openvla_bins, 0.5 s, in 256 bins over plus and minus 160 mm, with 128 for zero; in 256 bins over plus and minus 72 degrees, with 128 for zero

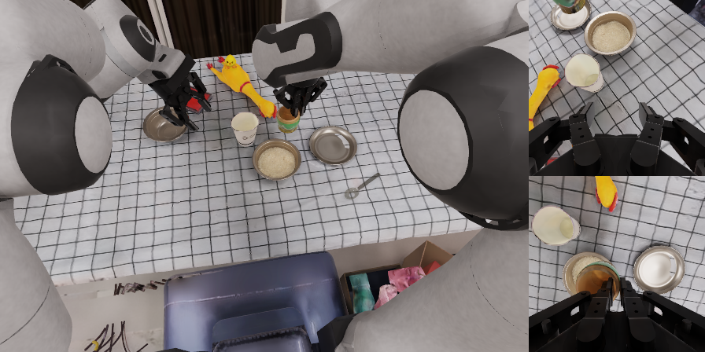R 83 -166 837, 1 51 86, 94 -29 17, 9. L -167 -154 871, 48 54 69, -45 83 -34, 57. Camera 819, 0 -50 -87

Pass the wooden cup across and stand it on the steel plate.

212 135 162 128 128 128 0 120 107 148 138 123 191 118
